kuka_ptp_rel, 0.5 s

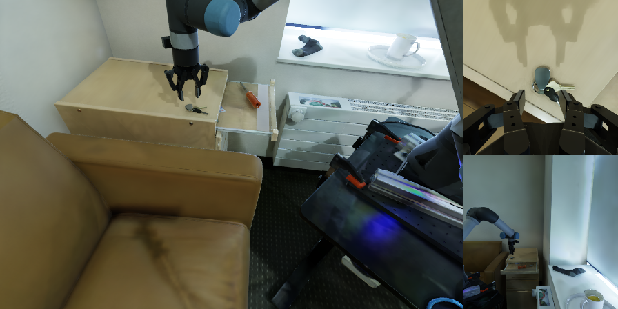R joints -170 -47 83 -126 -90 27, 671 256 64, -1 0 -100, -29 -96 0, 45. Camera 121 629 469, 47 -51 -72, -69 -72 6

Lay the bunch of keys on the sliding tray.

PTP_REL {A1 -0.40, A2 1.78, A3 -1.96, A4 -0.04, A5 -0.37, A6 1.09}
GRIP(35.9)
